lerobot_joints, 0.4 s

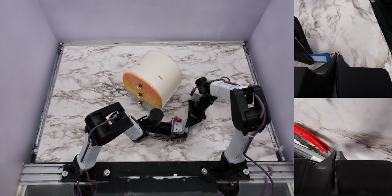R joints 12 107 60 -50 -29 17, 221 -163 22, -21 45 -87, -16 -89 -42, 3. L joints -59 118 43 60 38 13, 158 -141 46, -13 -97 -20, -99 15 -8, 4. Camera -164 38 965, 49 0 -87, -1 -100 0
{"right_j1.pos": 11.7, "right_j2.pos": 106.8, "right_j3.pos": 59.5, "right_j4.pos": -49.8, "right_j5.pos": -28.6, "right_j6.pos": 16.6, "right_grip.pos": 3, "left_j1.pos": -59.0, "left_j2.pos": 117.8, "left_j3.pos": 42.9, "left_j4.pos": 60.3, "left_j5.pos": 37.8, "left_j6.pos": 13.3, "left_grip.pos": 5}

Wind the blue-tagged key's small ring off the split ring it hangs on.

{"right_j1.pos": 11.7, "right_j2.pos": 105.9, "right_j3.pos": 60.0, "right_j4.pos": -51.7, "right_j5.pos": -27.1, "right_j6.pos": 16.3, "right_grip.pos": 0, "left_j1.pos": -58.8, "left_j2.pos": 117.8, "left_j3.pos": 42.9, "left_j4.pos": 59.1, "left_j5.pos": 37.9, "left_j6.pos": 13.3, "left_grip.pos": 1}
